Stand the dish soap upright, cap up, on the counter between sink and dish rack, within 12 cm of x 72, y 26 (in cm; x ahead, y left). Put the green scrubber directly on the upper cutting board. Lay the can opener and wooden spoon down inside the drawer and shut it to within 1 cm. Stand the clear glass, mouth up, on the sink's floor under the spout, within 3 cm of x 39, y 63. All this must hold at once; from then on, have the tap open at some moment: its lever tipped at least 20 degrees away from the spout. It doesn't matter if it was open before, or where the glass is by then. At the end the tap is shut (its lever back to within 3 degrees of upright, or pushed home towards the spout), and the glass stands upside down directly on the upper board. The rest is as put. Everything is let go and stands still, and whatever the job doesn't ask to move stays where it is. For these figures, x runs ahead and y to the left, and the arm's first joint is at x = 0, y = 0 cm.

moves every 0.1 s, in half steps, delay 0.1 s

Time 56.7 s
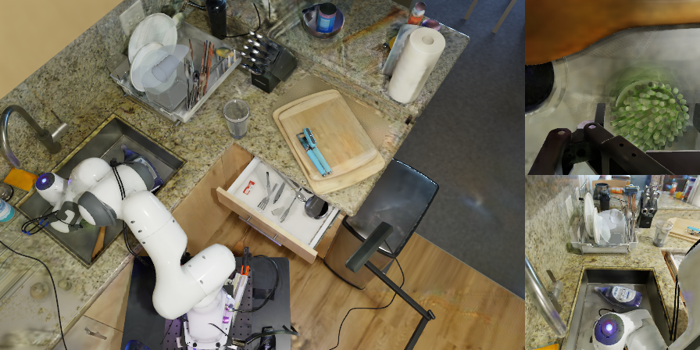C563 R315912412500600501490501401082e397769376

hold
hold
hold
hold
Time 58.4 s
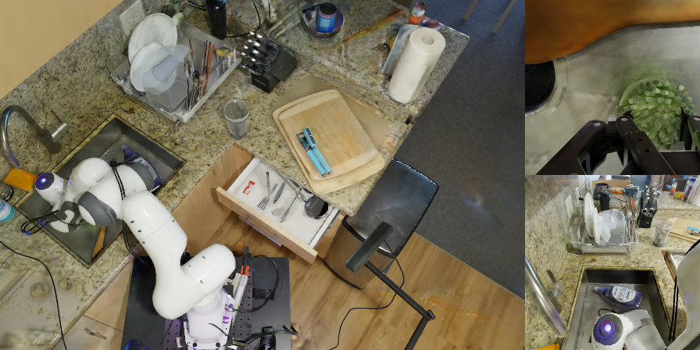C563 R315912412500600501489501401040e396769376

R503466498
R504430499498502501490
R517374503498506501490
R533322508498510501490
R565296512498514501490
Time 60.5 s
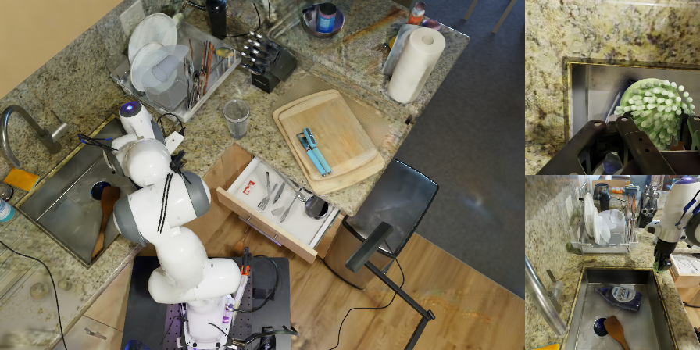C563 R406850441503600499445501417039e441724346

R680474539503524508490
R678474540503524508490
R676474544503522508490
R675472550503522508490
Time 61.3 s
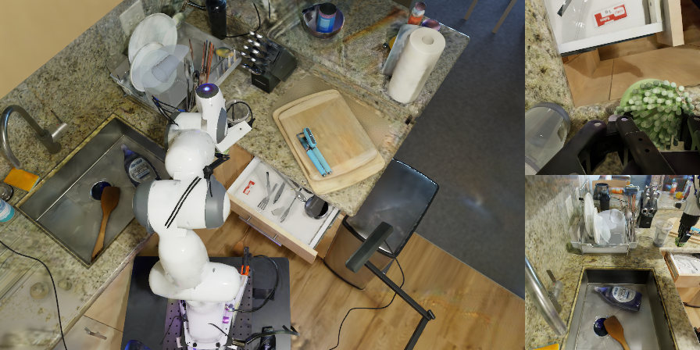C563 R463844454504600500425503434039e451724349

R675500580502522509490
R672506589503522508490
R673510597503522508490
R668516607502520506490
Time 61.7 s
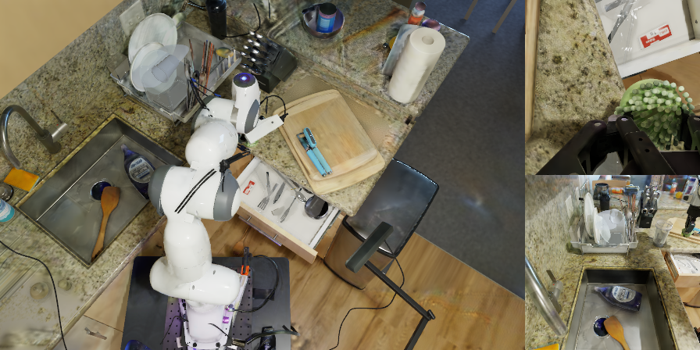C563 R490843463503600500417503444039e458729359

R667520616502518506490
R662528627503518508490
R660534633503516508490
R650538633503514508490
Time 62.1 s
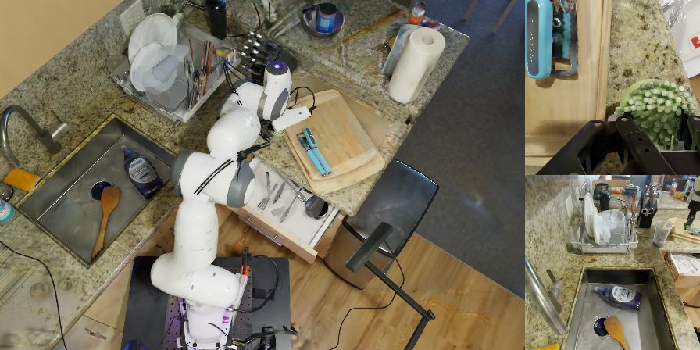C563 R515845476503600499411502454039e467741373

R640542633505512506490
R607536615506508505490
R578528596506504505490
R544514567506502505490
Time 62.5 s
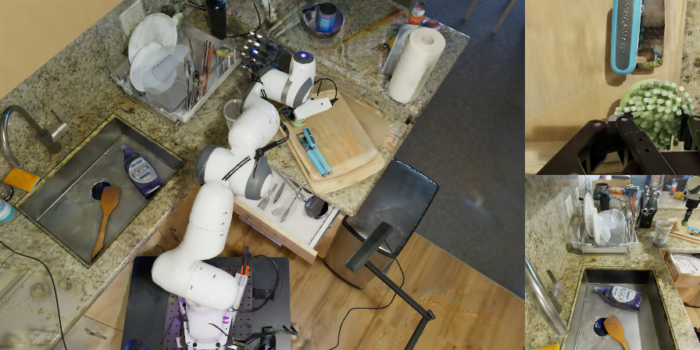C563 R534851490502600497408501461039e478760387

R521502546508500504490
R508492531508500504490
R503486520506500505490
R502486513506500505490
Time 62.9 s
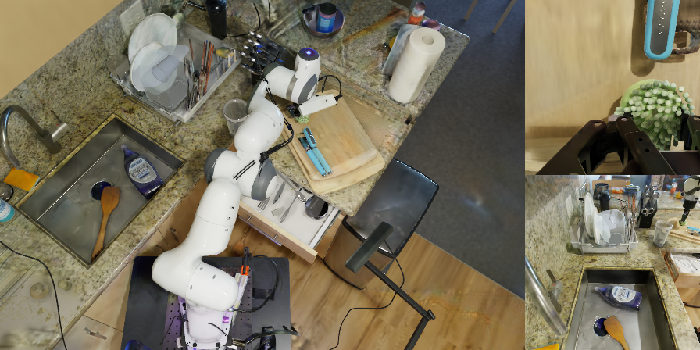C563 R538854495503600498408502461039e481772392

R502490513506500505490
R504496509505500504490
R505502504
R506504501
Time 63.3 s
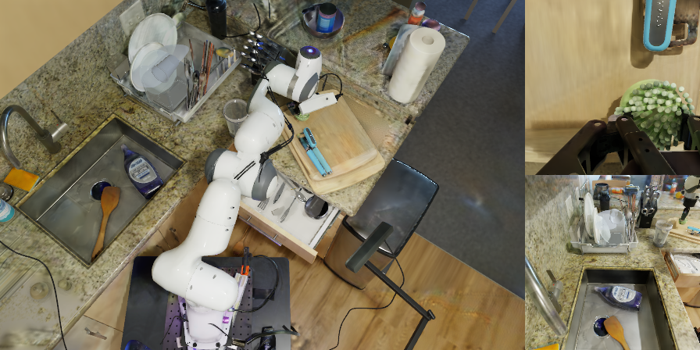C563 R538852497501600500407501463039e482773392

R503504500
hold
hold
hold
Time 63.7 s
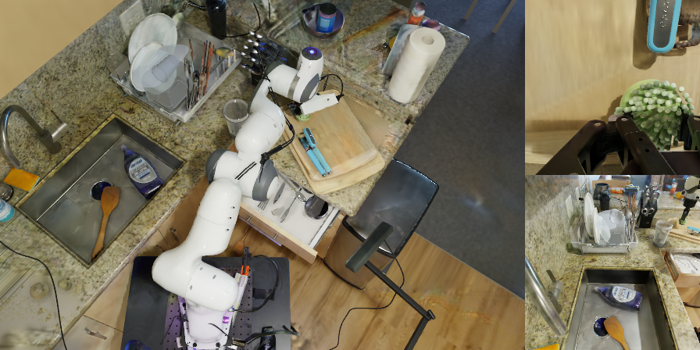C563 R538853497500600500408500462039e482773392

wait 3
R500524500
R498550501
R498564501
R498568501
R497548500
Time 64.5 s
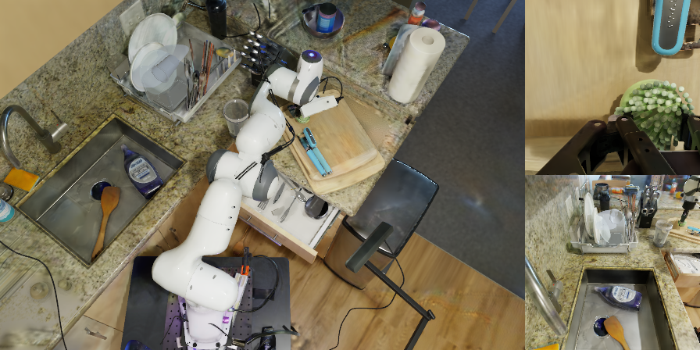C563 R539859497500600500408500462039e482775392

R496526501
R496506501501500502539
R496498501501500502539
R496496501501500502539
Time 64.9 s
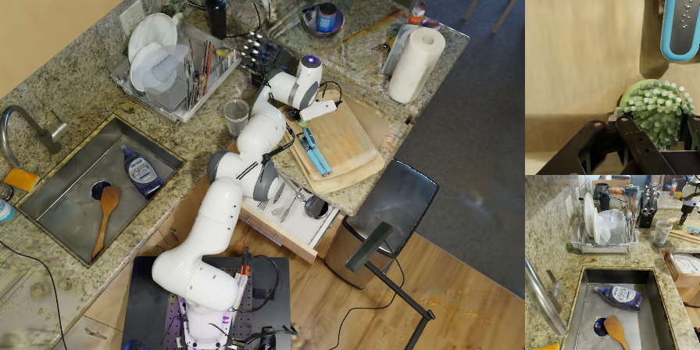C563 R539863497500600500408500462049e483777393

R496496501500498500530
R497496500500498500516
R497496500
R497498500
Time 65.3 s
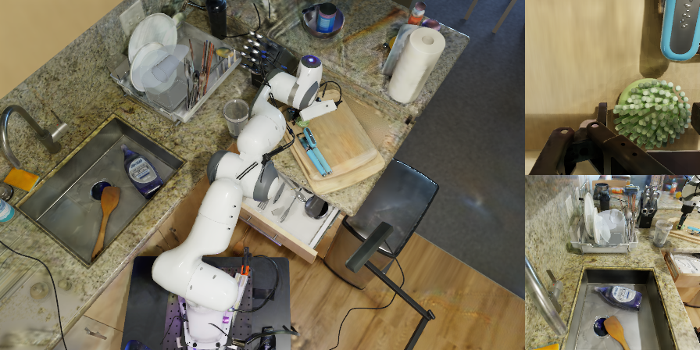C563 R539863497500600500408500461079e483777393

R497498500
R497498500
hold
hold
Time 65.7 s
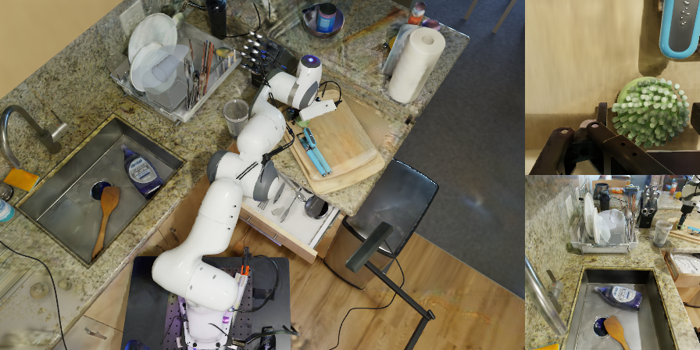C563 R538863497500600500408500461079e482777393

hold
hold
R499466496
R499432496
R479392478502500499500
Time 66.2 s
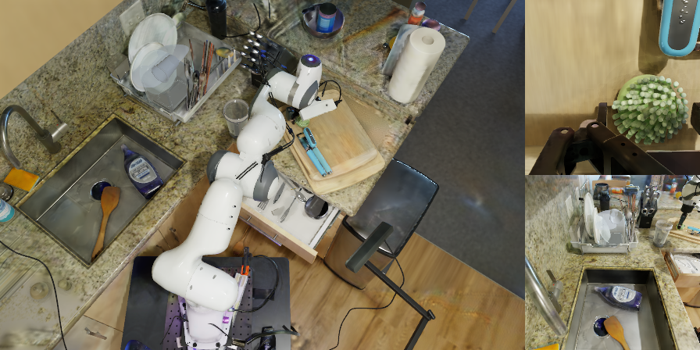C563 R538861498500600501408500461079e482775392

R458362459
R422378428500496497474
R420418422497496500474
R394444396498496497475
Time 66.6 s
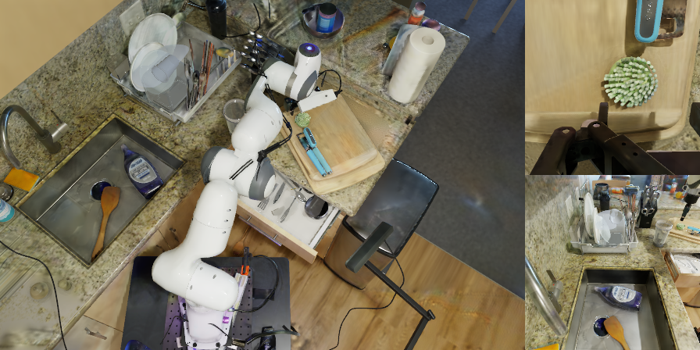C563 R534843496500600504408502460068e479763387

R375466381501494494493
R356472368501494492500
R338472361503494490500
R327468362503496490500
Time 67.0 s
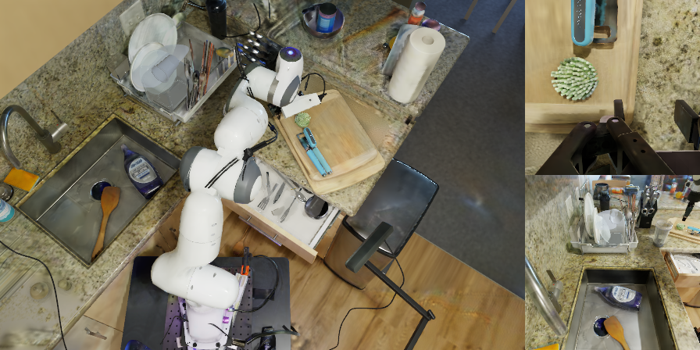C563 R516836485500600506410503456052e468742374

R323472374505496489500
R324478388506496488500
R325488410507496490500
R327496426507496490500
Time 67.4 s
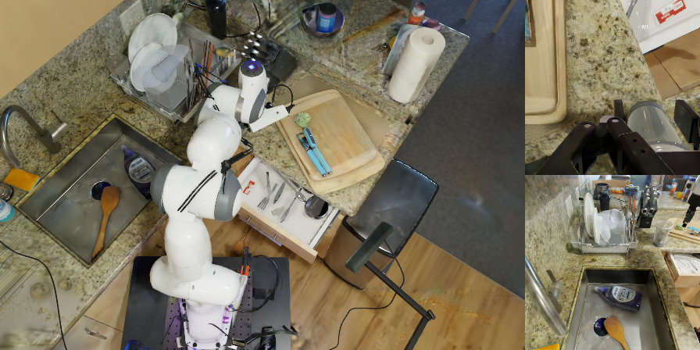C563 R488832469502600508412506452052e457727356

R328504448509498488500
R331510465509498488500
R329516484510498490500
R330522498508498491500
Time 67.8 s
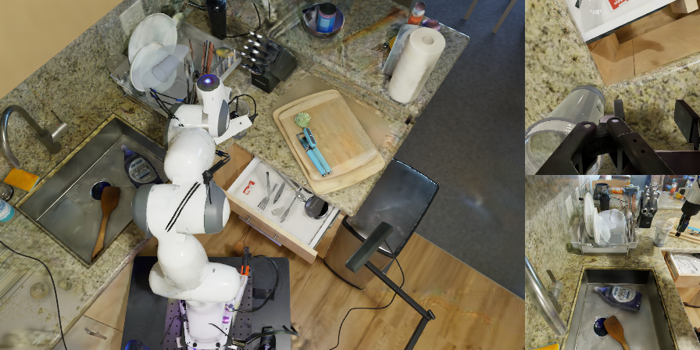C563 R459834461505599512414510449052e450723344

R333528516508500491500
R335532529508500491500
R333540543507500492500
R331550554508500494500
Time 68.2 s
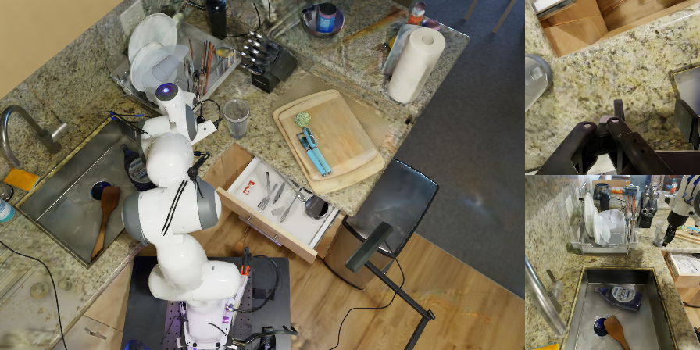C563 R431837460507599515416514447052e445723345

R328554567506500495500
R326558573506500495500
R322558576506500495500
R321560577506500495500
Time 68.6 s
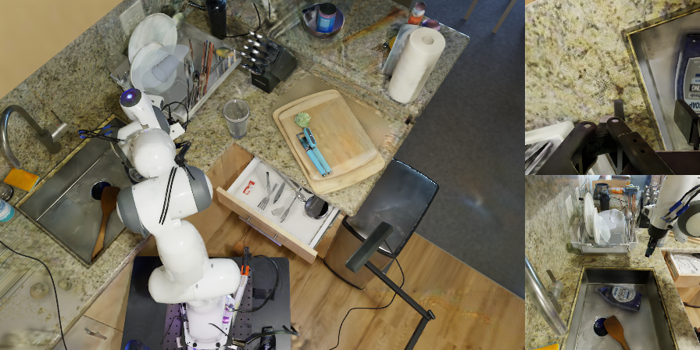C563 R404844463508598518418517445052e440727354

R324568577506500495500
R326574578507500492500
R335592579507502492500
R341606581507502492500
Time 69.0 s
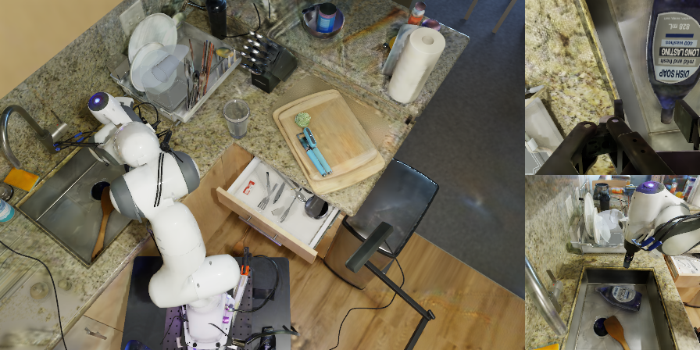C563 R377852469508597521420519443052e431736367

R361630584507502492500
R376648588508502491500
R405658587508502491500
R425660584510502490500
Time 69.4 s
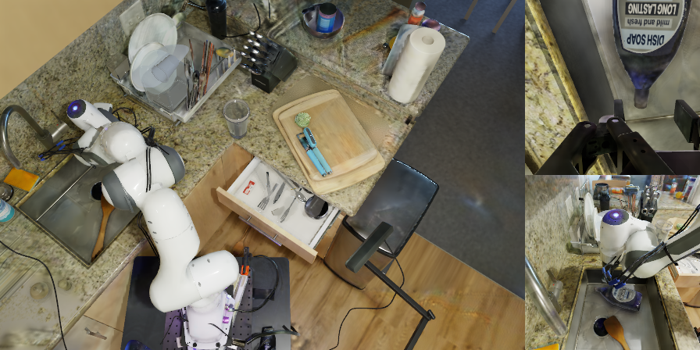C563 R355869475509597523422521441052e419752379

R453630574508504491500
R470598564510504493500
R485554553509504496500
R496522542509506496500
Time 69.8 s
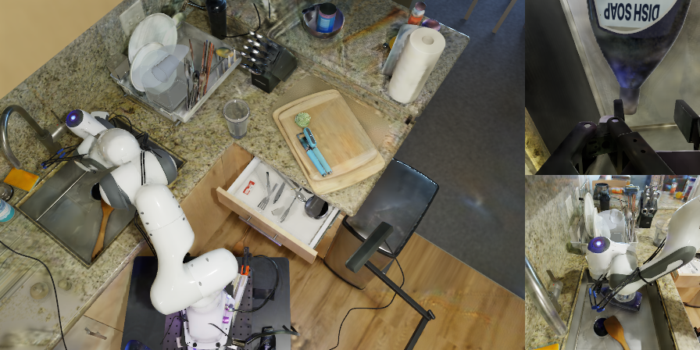C563 R347890481510597523423522440052e410770387

R500504534509506496500
R503500528508504494500
R504504522508504494500
R507506520507504492500
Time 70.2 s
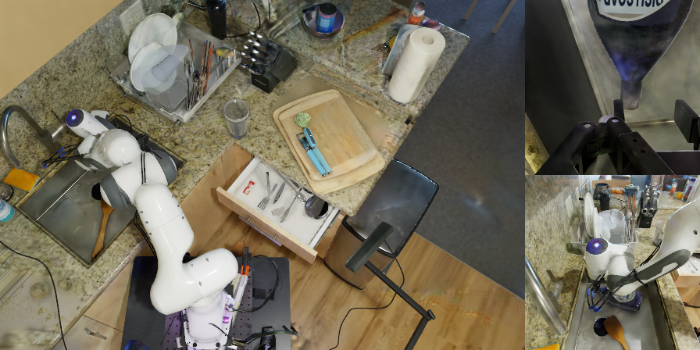C563 R346889483510596525423523440052e409773388

R506510515505504494500
R503510510
R500508507
R500504503
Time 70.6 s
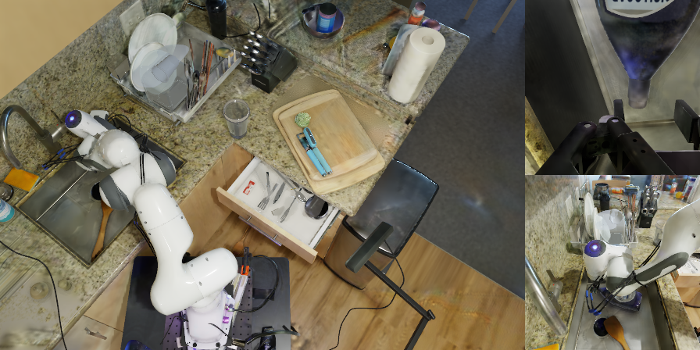C563 R347890485513595527423527442052e408774388

hold
hold
R502496499
R502496499
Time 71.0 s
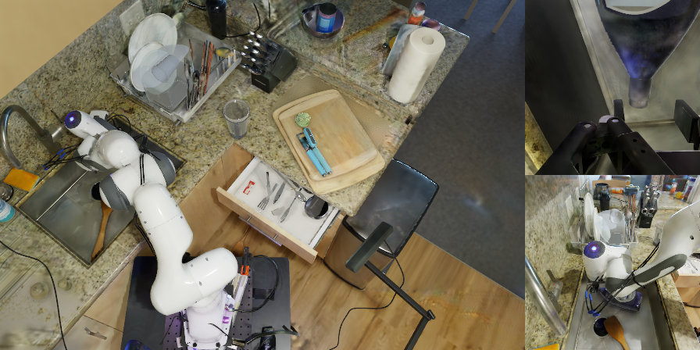C563 R346891486513595527423527442052e408776388

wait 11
R504520502
R506544505
R509570513
R510594520500498503500
R503596528
R496590532502496506500
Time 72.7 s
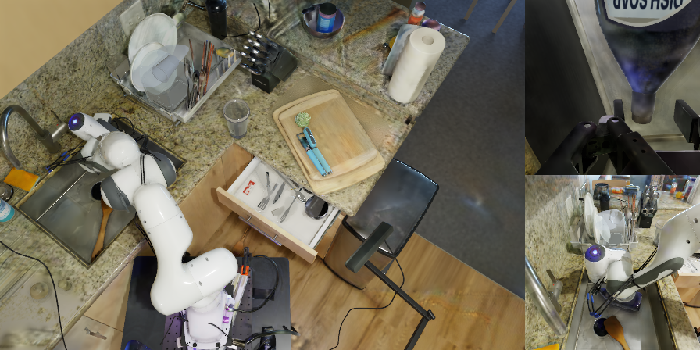C563 R349897485515596526423527443052e408779389

R492572533502496506500
R491556532504496505500
R488536528504496505500
R488524524504496505500
